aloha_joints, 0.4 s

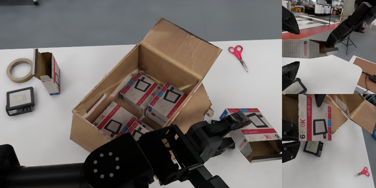R joints 52 -54 -67 -128 -117 69 -20, 314 -368 223, 53 34 -78, 5 -93 -37, 3. L joints -60 17 -89 -115 -26 27 -26, 355 -281 233, 26 -87 -42, -30 34 -89, 61. Camera 156 -13 838, 48 -7 -88, -14 -99 0
[-1.054, 0.293, -1.557, -2.001, -0.451, 0.474, -0.457, 0.65, 0.906, -0.936, -1.175, -2.242, -2.044, 1.202, -0.349, 0.03]

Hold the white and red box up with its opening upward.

[-1.053, 0.293, -1.563, -2.000, -0.461, 0.470, -0.445, 0.21, 0.909, -0.936, -1.176, -2.242, -2.042, 1.198, -0.347, 0.00]
